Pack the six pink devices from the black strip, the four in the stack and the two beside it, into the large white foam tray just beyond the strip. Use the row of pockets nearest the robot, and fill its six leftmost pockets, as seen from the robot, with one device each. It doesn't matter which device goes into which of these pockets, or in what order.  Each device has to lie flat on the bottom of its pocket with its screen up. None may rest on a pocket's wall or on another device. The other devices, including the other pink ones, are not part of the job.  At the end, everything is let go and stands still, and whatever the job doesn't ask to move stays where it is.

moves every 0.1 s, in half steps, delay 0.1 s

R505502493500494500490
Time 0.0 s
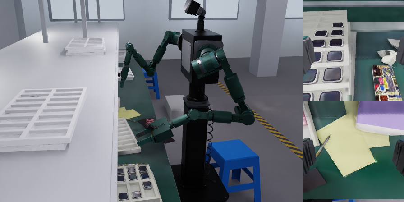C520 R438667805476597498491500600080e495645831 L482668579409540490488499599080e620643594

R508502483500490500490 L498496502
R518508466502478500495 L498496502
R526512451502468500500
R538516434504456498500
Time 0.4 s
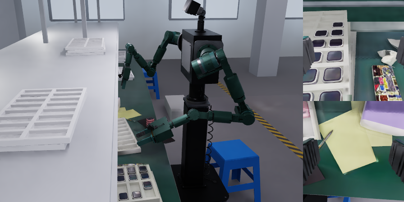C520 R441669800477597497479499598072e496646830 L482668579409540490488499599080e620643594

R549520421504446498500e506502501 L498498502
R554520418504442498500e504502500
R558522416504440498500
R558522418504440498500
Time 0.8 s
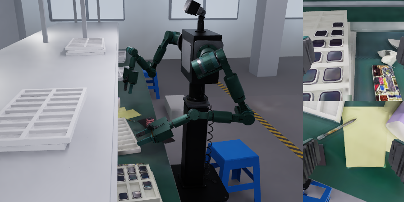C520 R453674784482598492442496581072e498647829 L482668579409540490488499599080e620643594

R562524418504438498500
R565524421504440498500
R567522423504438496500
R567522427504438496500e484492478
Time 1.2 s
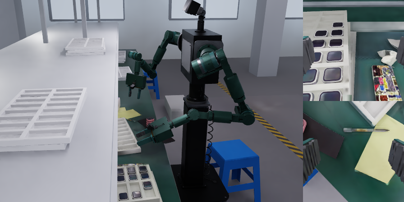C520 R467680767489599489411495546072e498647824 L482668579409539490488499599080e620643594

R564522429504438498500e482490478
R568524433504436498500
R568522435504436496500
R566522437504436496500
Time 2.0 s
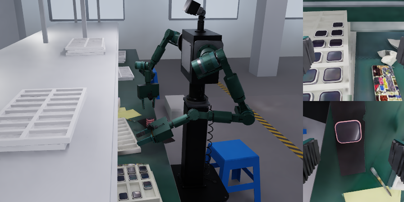C520 R494691743503600494411500455072e495646809 L482668579409539490488499599080e620643594

R514550483500488500500e506504505
R507540493
R503526494
R502512496
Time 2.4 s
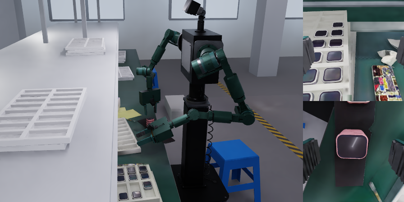C520 R497700740503600496415501447071e496646808 L482668579409539490488499599080e620643594

hold
R500498496
R500498496
R500498496
hold
R499506506
R498514514498502500500
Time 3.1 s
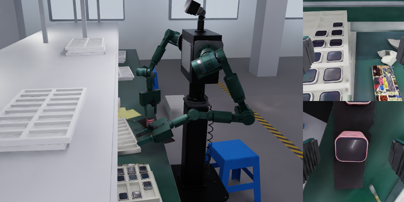C520 R497701739503600495415500447071e497647809 L482668579409539490488499599080e620643594

R499532512
R499546508500502500500
R500540504
R500530500
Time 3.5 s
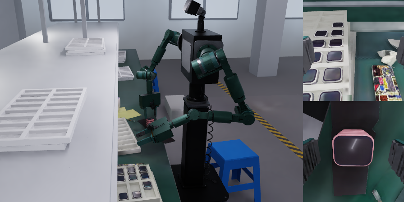C520 R496708741503600494415500448071e499648813 L482668579409539490488499599080e620643594

R500520500
R500514500
R500508500
hold
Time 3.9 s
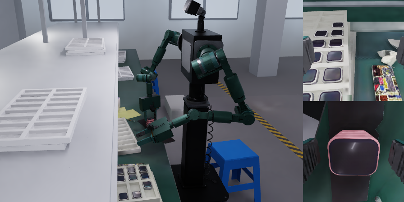C520 R496712741503600494415500448071e500649813 L482668579409539490488499599080e620643594

hold
hold
R500498500500500500471 L497502512498502498489
R500498500500500500471 L495504524498504496489
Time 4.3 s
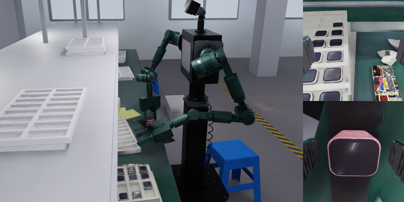C520 R496712741503600494415500448067e500649814 L482668579409540490489500599077e620644594

R500500500500500500481 L492512553497510492495
R500500498500500500492 L487518579493514489500
R500492500500500500493 L484524609492520485500e459524489
R500484500500500500493 L484528627490524479500e443532486
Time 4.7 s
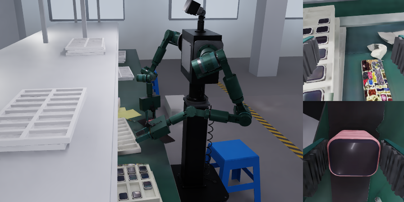C520 R496712742503600494415500448051e500649813 L480671593411546496497503600070e616646596

R494476499500502500490 L489532636488526479500
R487466494498502502490 L492534638490526479500
R463474488491504505490 L498536639491526477500
R443482484487508507490 L505534637488526479500e418530529
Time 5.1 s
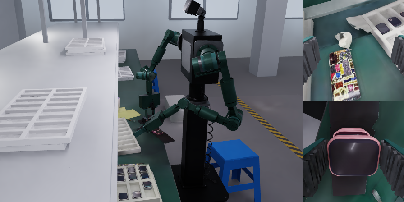C520 R495707741503600493414499449050e498648813 L478679622421561508518511598070e602653599

R426490480485510508490 L509534636488526479500e416524527
R416496474481510510490 L515538633489528477500
R410496474479512512490 L525536634489528477500
R408498475479512512490 L531536630489528477500
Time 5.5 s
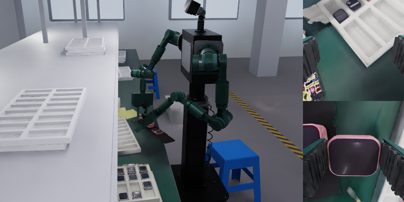C520 R478705736494598480411486456050e496646817 L481687651436575517540514591070e585658608

R410500474477512509490 L538536627489528477500e419504539
R410500474475512509490 L544536626489528477500e414500534
R418502477477510507490 L551538622487530476500
R428506480479510506490 L557534621489530475500
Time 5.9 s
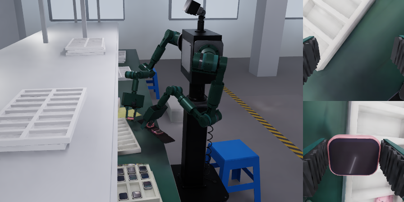C520 R458705730485592463410472468050e495645821 L490696679455587521561512579070e570657619

R443514484485508504490 L565534618489530475500e436476563
R455520487489506505490 L568532612487530474500e406476544
R473524491498504504490 L562534594489528477500
R488526497508500503490 L555534581490524481500
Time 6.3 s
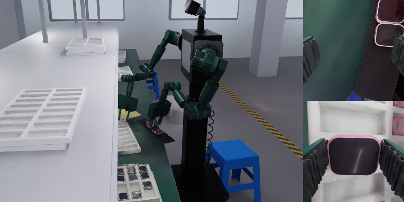C520 R447708727479587456409466476050e496646821 L505704704478595521578504562070e556653631

R494518497510500503490 L536546552493516487500e424474515
R496508498510500503490 L515554526497510494500e459484505
R500504500506500501490 L507544511
L500528504
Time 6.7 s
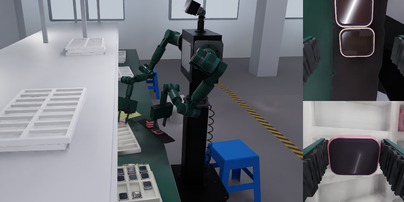C520 R445712727478590461410466473050e495646818 L512714714489598518585500553070e543648635

L500514500e484496496
Le484496496
hold
hold
